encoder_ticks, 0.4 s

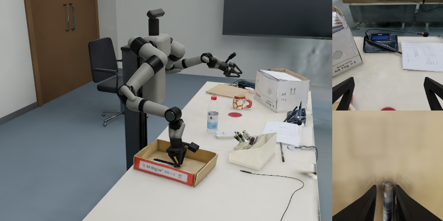R joints 24 55 27 -109 51 76 -5, 336 -467 22, 15 -2 -99, -15 -99 -1, 25. L joints 34 49 44 -148 66 42 13, 478 335 281, 93 1 -38, 1 -100 0, 89. Torso joints 671. Base. Camera 797 -1948 858, -31 89 -34, 94 34 0
2326,2675,2352,804,2623,2911,1995,25,2435,2606,2550,367,2804,2521,2193,89,671,0,0,2048

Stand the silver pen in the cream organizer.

2341,2682,2353,806,2639,2885,2006,20,2435,2606,2550,367,2804,2521,2193,89,671,0,0,2048
